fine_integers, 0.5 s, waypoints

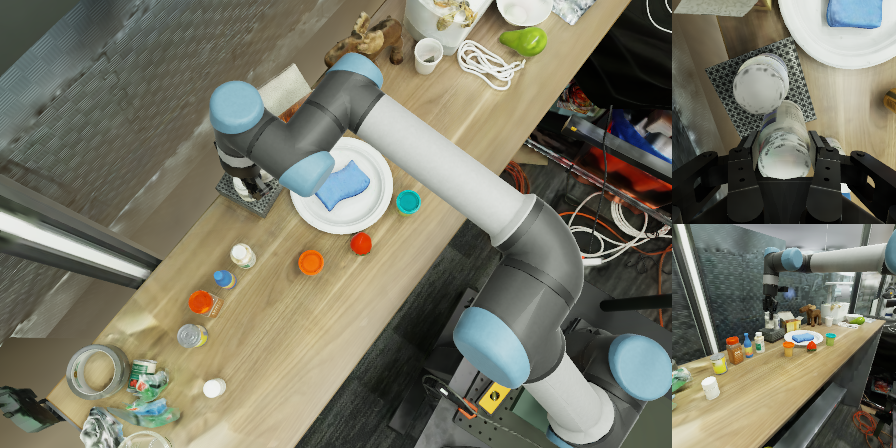R 792 189 144, 3 14 -99, -98 18 0, 43. Camera 474 315 1146, 13 -17 -98, -79 -62 0
79250,18890,14352,-19426,23189,1420,4307

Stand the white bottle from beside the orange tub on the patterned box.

79279,18800,13870,-19428,23250,1480,306
